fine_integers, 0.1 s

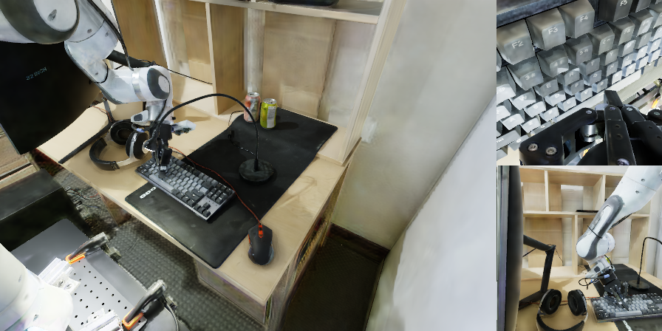R 446 128 50, -51 -42 -75, -11 -83 55, 0. Camera 94 -466 628, 62 44 -65, 58 -82 0
44636,12791,5013,25056,-3504,-6479,38

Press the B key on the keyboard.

45215,12896,3327,25134,-3745,-6096,40
